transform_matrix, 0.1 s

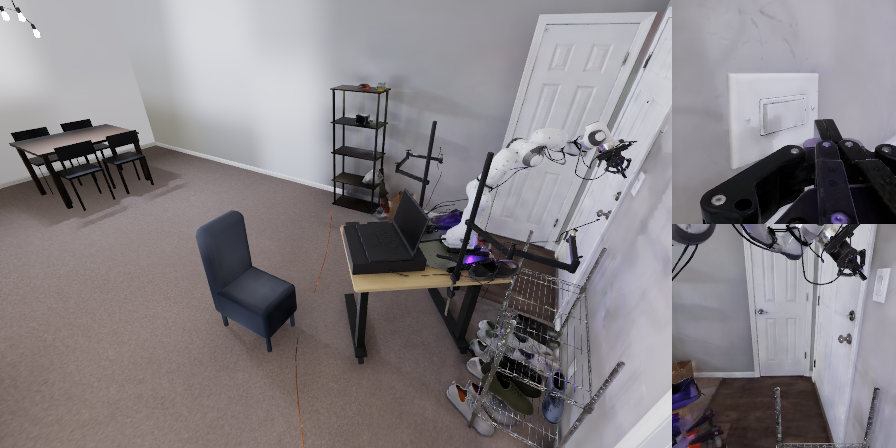R 776 -120 522, 43 -55 -72, -58 44 -69, 0. Camera -1028 -1585 1211, 9 85 -52, 99 -11 0
matrix: -0.693 -0.580 0.429 0.776 -0.709 0.440 -0.551 -0.120 0.130 -0.686 -0.716 0.522; gripper: 0.000

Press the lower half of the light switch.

matrix: -0.698 -0.583 0.415 0.762 -0.705 0.461 -0.538 -0.115 0.123 -0.669 -0.733 0.515
